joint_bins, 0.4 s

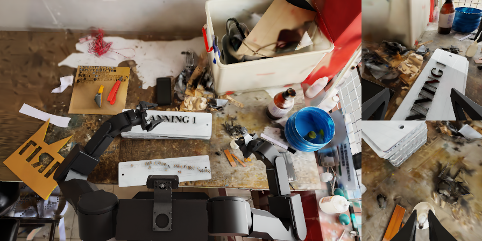R joints 7 49 -10 -109 -60 35 64, 343 -321 91, 48 46 -75, 69 -72 -1, 14. L joints 32 -35 -38 101 55 -26 -33, 446 49 169, 40 -87 -28, -91 -41 0, 77. Camera -7 -44 1234, 37 -1 -93, 1 -100 1

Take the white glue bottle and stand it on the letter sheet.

128 128 127 126 128 128 128 0 128 128 128 128 128 128 128 199
